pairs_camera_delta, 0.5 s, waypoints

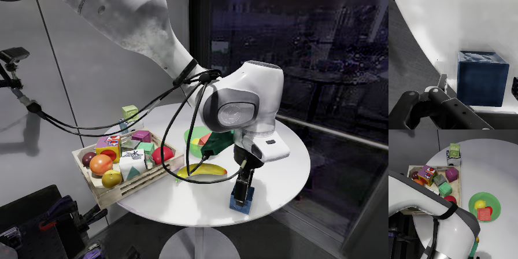R 135 177 539, -1 88 47, 43 -42 80, 77. Camera 457, -1 -88 -47

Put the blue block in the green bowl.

position x=-1 y=+11 z=+6 rotation rx=+0.3 ry=+0.3 rz=-0.8 grip=+1
